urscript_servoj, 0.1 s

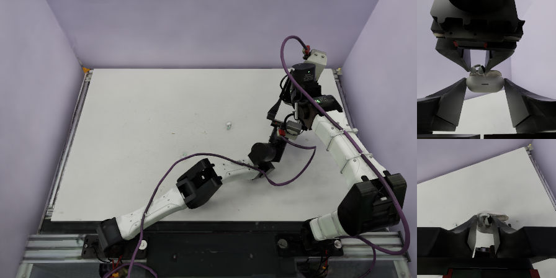R joints 13 83 75 -25 22 22, 425 -261 260, 85 -19 -49, -29 -95 -13, 27. L joints -63 172 142 77 -28 32, 401 -264 228, 69 -32 65, -36 -93 -8, 68. Camera -169 6 949, 52 0 -86, -1 -100 -1
servoj([0.2212, 1.4523, 1.3089, -0.4289, 0.3874, 0.3858]) # right
rq_move(176) # right
servoj([-1.1004, 3.0061, 2.4729, 1.3510, -0.4897, 0.5645]) # left
rq_move(54) # left

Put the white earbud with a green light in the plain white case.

servoj([0.2239, 1.4515, 1.3067, -0.4271, 0.3880, 0.3864]) # right
rq_move(209) # right
rq_move(175) # left
